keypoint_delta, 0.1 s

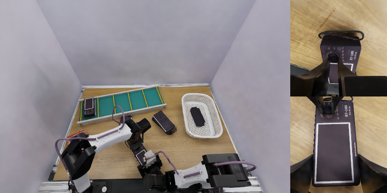R 1 852 189, -49 44 76, 83 -3 55, 76. L -60 828 259, -9 99 10, 83 2 56, 13. Camera 887, 0 78 62, 100 1 0

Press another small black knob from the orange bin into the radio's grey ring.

R500500500513499509488500492 L497516498484501490507500505
